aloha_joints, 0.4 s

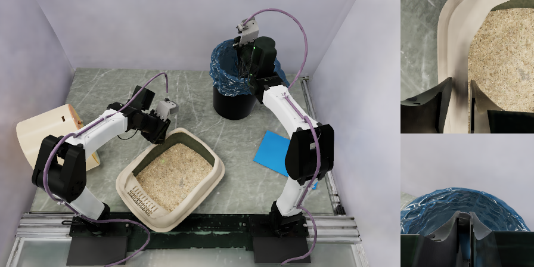R joints 15 103 88 12 -1 -14, 555 -163 337, 96 27 -7, 28 -93 24, 11. L joints -24 92 64 -36 21 17, 296 114 113, 24 -50 -83, -73 -66 18, 21. Camera -182 -1 965, 51 -3 -86, -1 -100 3
[-0.423, 1.603, 1.117, -0.624, 0.361, 0.291, 0.25, 0.265, 1.803, 1.534, 0.208, -0.014, -0.246, 0.13]

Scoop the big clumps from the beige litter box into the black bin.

[-0.419, 1.609, 1.100, -0.625, 0.351, 0.304, 0.14, 0.108, 1.831, 1.556, 0.244, -0.215, 0.185, 0.00]
